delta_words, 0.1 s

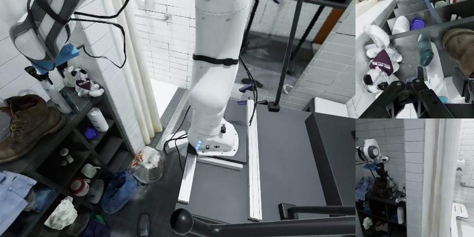R -477 465 552, -20 97 14, -60 -1 -80, 46. Camera 997, 0 80 61, 100 0 0

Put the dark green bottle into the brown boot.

R left 15 down 24 away 15 tipaway 1 cw 1
